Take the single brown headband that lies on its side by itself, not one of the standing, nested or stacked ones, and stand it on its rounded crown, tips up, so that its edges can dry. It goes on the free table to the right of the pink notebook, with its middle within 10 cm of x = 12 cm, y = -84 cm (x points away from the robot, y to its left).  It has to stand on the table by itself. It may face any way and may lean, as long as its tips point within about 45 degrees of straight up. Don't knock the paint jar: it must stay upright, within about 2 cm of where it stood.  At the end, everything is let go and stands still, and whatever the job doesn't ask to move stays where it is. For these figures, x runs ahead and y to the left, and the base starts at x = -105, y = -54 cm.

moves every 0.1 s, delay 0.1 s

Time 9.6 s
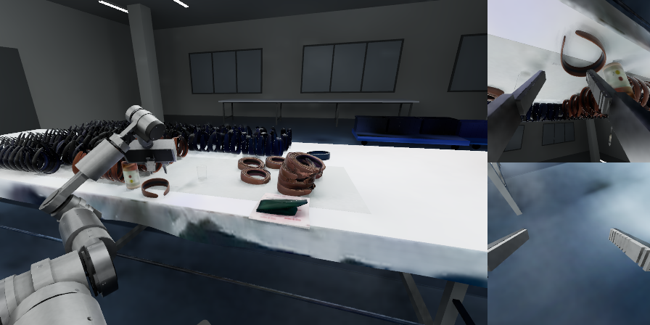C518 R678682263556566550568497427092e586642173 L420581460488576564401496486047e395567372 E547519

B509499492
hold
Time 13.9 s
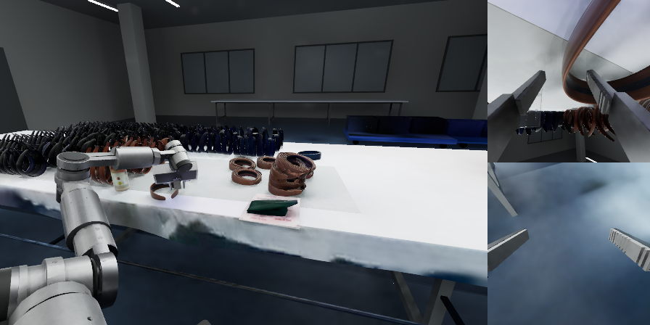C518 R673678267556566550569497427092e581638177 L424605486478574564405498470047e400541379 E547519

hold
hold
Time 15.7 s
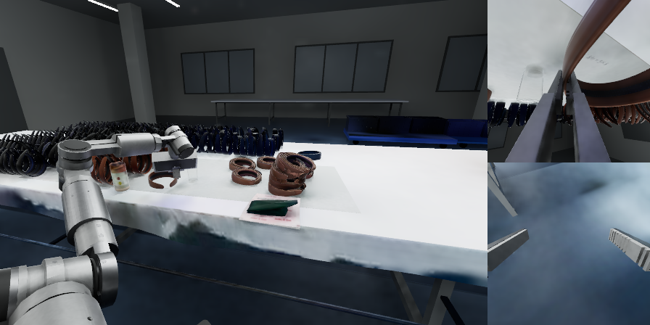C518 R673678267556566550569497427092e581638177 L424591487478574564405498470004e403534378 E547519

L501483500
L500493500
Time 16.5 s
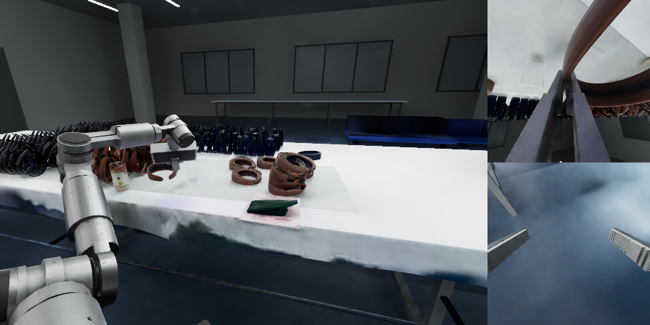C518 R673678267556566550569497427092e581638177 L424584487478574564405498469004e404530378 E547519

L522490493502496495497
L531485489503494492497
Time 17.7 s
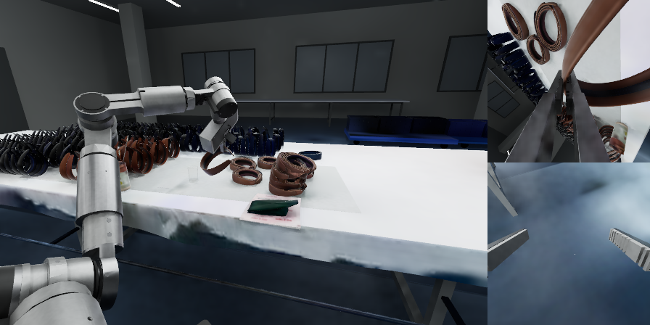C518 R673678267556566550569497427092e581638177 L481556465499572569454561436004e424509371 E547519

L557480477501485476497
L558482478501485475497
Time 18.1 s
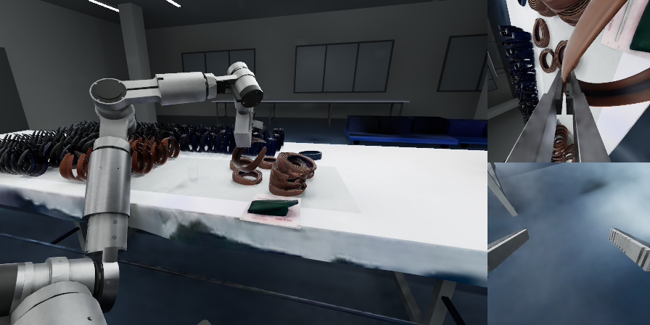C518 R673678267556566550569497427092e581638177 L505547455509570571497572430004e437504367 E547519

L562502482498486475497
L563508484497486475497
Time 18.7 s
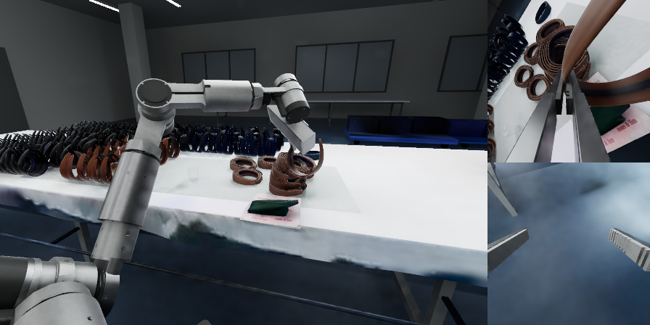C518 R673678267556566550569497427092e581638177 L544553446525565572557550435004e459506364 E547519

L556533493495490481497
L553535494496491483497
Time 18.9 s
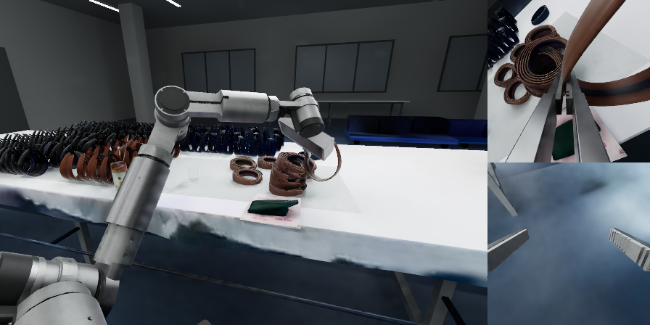C518 R673678267556566550569497427092e581638177 L556559444529563572569537439004e467510364 E547519

L551541494496494486497
L547544495497495490497
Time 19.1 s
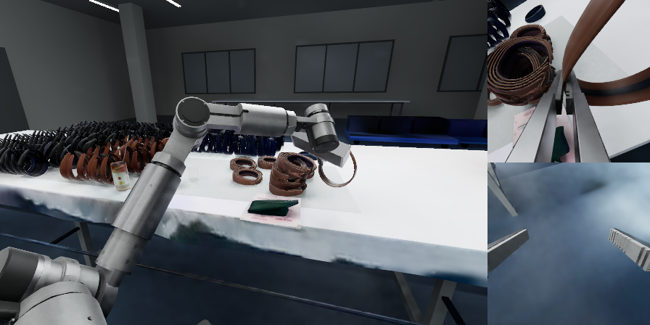C518 R673678267556566550569497427092e581638177 L567566443533562572577526442004e476515363 E547519

L537545496498497495497
L529547496
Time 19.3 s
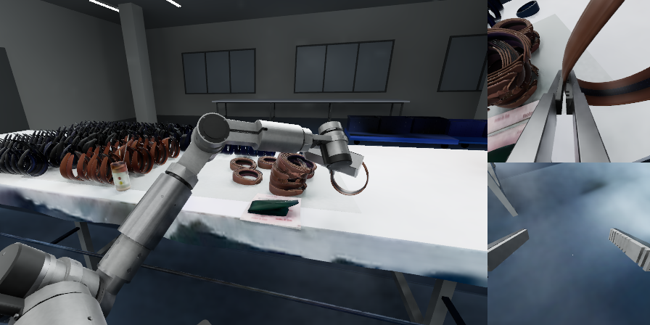C518 R673678267556566550568497427092e581638177 L577575442534561571581520444004e484522362 E547519

L515538498
L506530498
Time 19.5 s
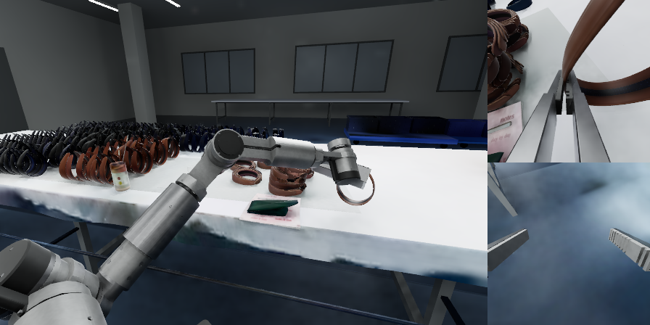C518 R673678267556566550568497427092e581638177 L582584441534561571581519444004e489529361 E547519

L502518500
L501511500
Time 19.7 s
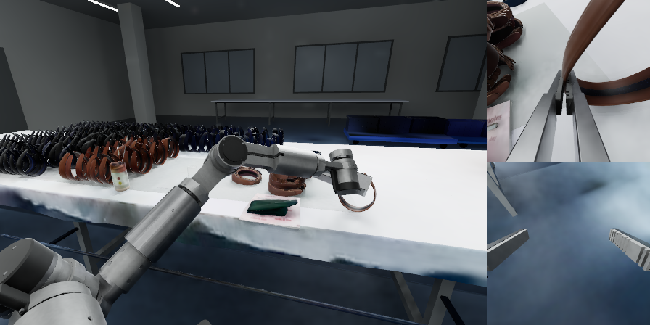C518 R673678267556566550569497427092e581638177 L583589442534561571581519445004e491531361 E547519

L500508500
L500508500
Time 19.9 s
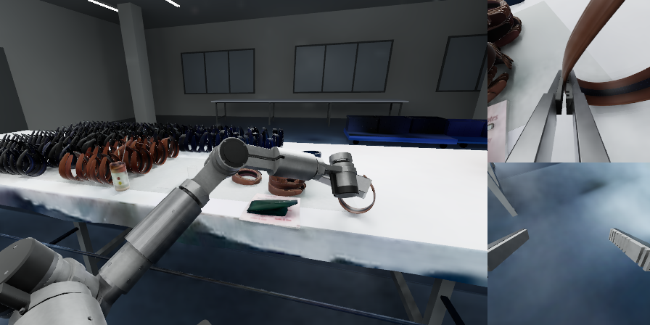C518 R673678267556566550569497427092e581638177 L583590442534561572581519445004e491532361 E547519

L500504500
hold
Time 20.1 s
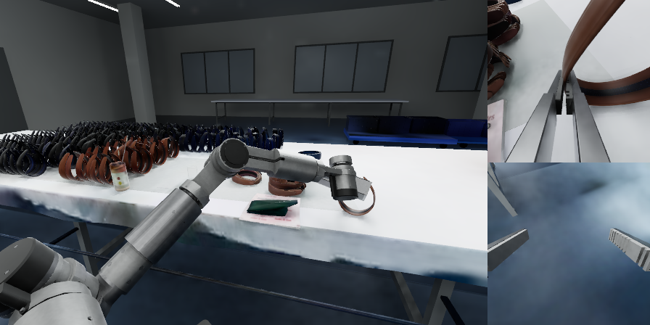C518 R673678267556566550569497427092e581638177 L583592442534561572581519445004e491532361 E547519

hold
hold
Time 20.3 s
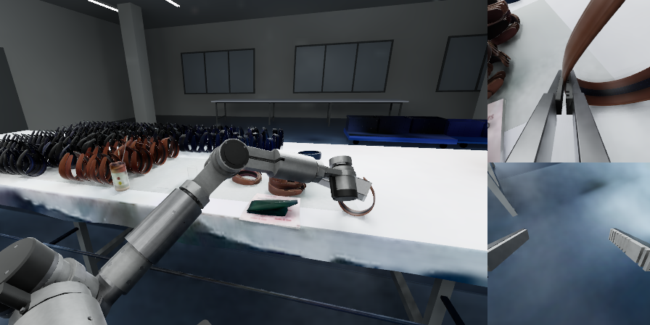C518 R673678267556566550569497427092e581638177 L583592442534561572581519445004e491532361 E547519

L500500500500500500539
L500500500500500500539
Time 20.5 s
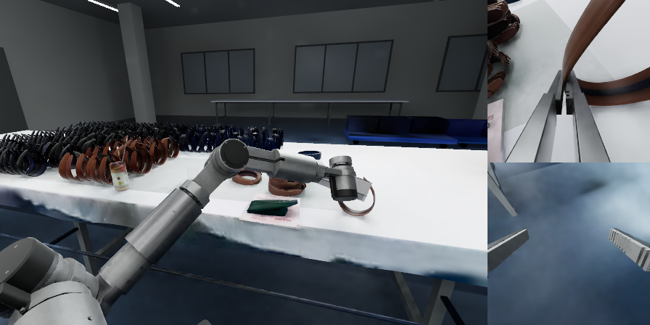C518 R673678267556566550569497427092e581638177 L583592442534561572581519445008e491532361 E547519

L500500500500500500530
L500500500500500500516
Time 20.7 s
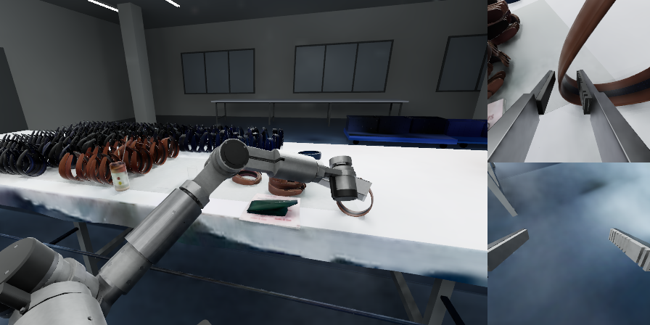C518 R673678267556566550569497427092e581638177 L583592442534561572581519445032e491532361 E547519

hold
hold
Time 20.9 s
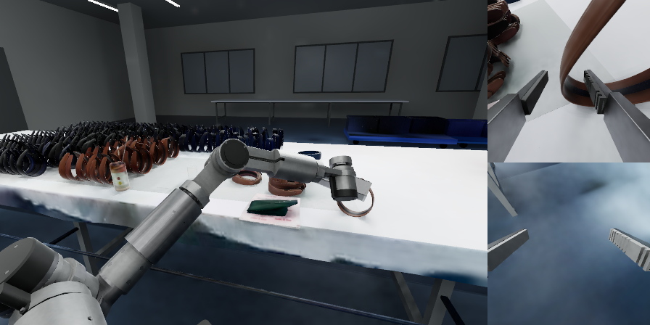C518 R673678267556566550569497427092e581638177 L583592442534561572581519445042e491532361 E547519

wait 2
L498497496
L496493492
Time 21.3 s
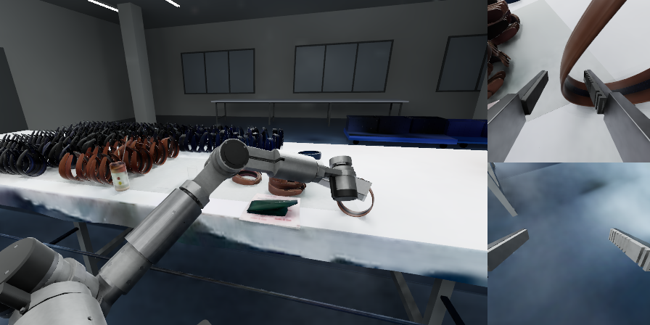C518 R673678267556566550569497427092e581638177 L583592441534561571581519445042e491532361 E547519

L492484483
L488478475
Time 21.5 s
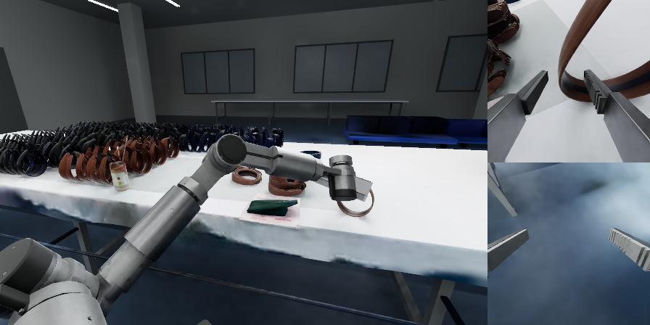C518 R673678267556566550569497427092e581638177 L582591438535561571581519444042e489529361 E547519

L487473473
L487473473
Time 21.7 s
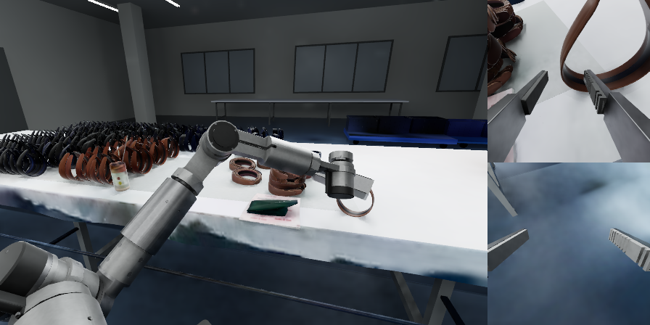C518 R673678267556566550569497427092e581638177 L579586433535561571581519444042e486522360 E547519

L491480481
L494488489
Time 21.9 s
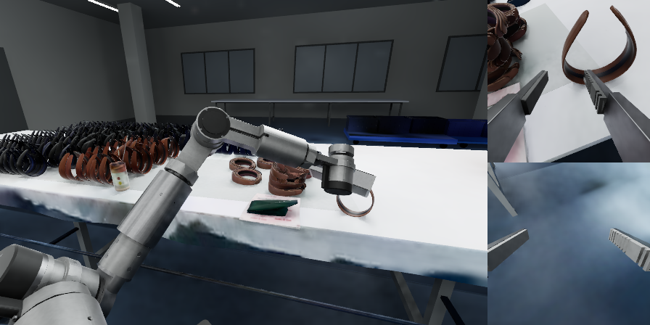C518 R673678267556566550569497427092e581638177 L577581427535561571581519444042e483517359 E547519

L497495495
L499498499
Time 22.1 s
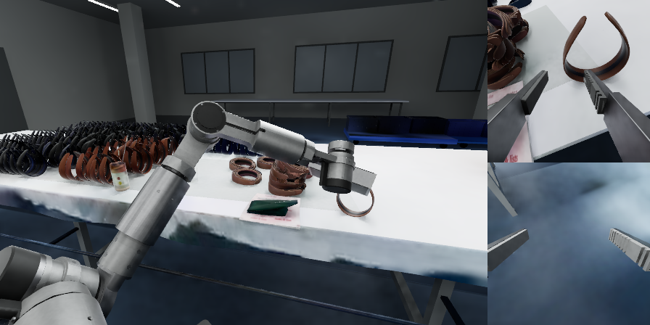C518 R673678267556566550569497427092e581638177 L576579426535561571581519444042e481515358 E547519

hold
hold
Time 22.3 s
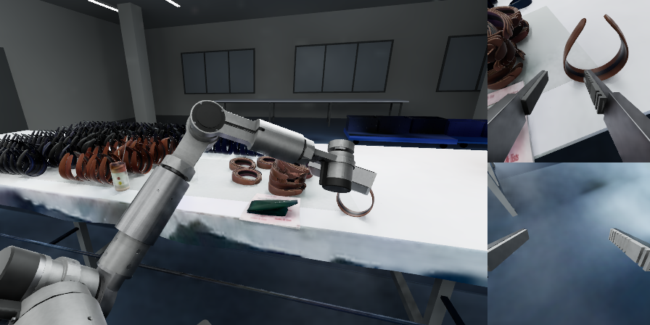C518 R673678267556566550569497427092e581638177 L576579425535561571581519444042e481514358 E547519

hold
hold
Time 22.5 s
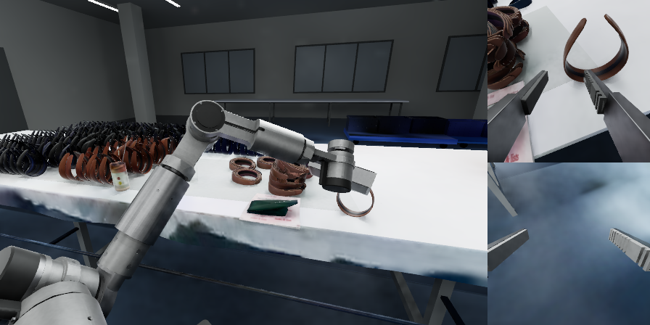C518 R673678267556566550569497427092e581638177 L576579425535561571581519444042e481514358 E547519

hold
hold
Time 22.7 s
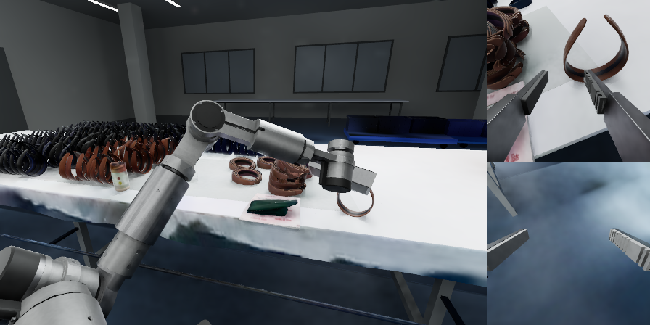C518 R673678267556566550569497427092e581638177 L576579425535561571581519444042e481514358 E547519

hold
hold
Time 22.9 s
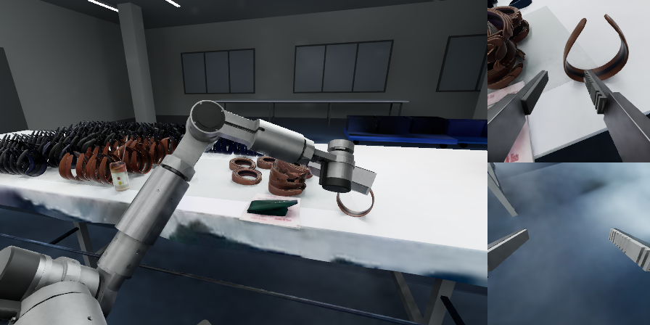C518 R673678267556566550569497427092e581638177 L576579425535561571581519444042e481514358 E547519

hold
hold
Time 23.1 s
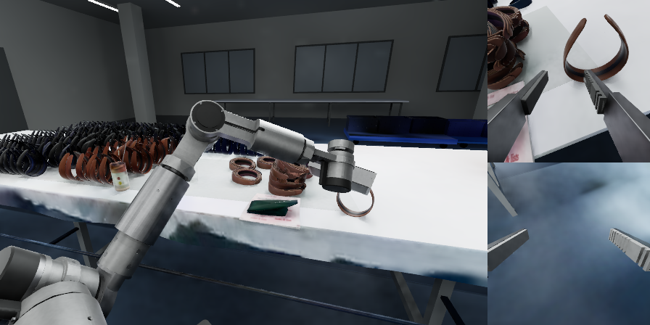C518 R673678267556566550569497427092e581638177 L576579425535561571581519444042e481514358 E547519

hold
hold
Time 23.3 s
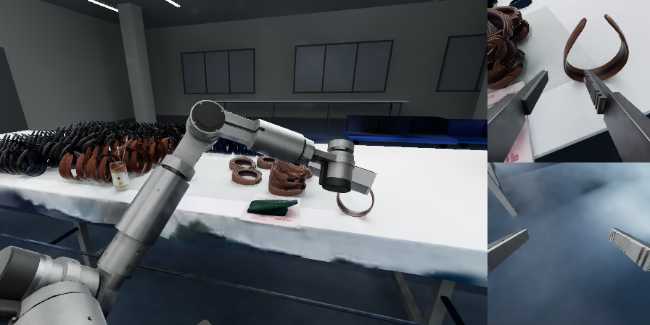C518 R673678267556566550569497427092e581638177 L576579425535561571581519444042e481514358 E547519

done
